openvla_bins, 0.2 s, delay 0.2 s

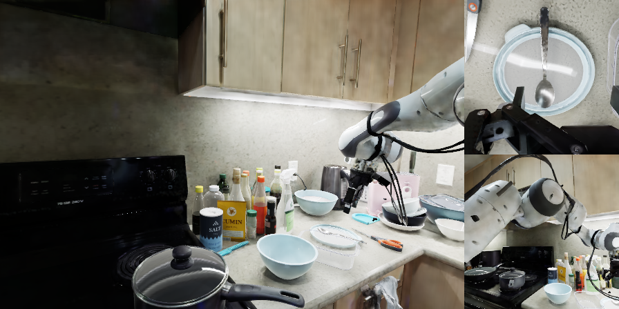R 457 217 891, -15 96 24, -68 7 -73, 88. Camera 451, 2 -99 -12

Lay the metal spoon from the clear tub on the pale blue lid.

done
